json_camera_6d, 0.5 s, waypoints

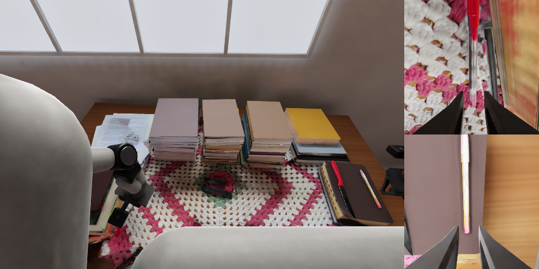R 560 172 601, 2 56 83, 99 8 -8, 21. L -229 222 672, -30 60 74, -91 -42 -2, 21. Base. Camera 672, 0 -69 -72
{"right": {"position": [0.560, 0.172, 0.601], "rotation": [0.115, -0.822, 0.558, 0.993, 0.083, -0.082], "gripper": 0.021}, "left": {"position": [-0.229, 0.222, 0.672], "rotation": [-0.299, 0.679, -0.670, -0.906, -0.422, -0.024], "gripper": 0.021}, "base": [0.000, 0.000, 0.000]}

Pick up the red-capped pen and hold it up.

{"right": {"position": [0.560, 0.172, 0.601], "rotation": [0.114, -0.822, 0.558, 0.993, 0.082, -0.082], "gripper": 0.022}, "left": {"position": [-0.234, 0.234, 0.683], "rotation": [-0.300, 0.675, -0.674, -0.905, -0.424, -0.022], "gripper": 0.023}, "base": [0.000, 0.000, 0.000]}
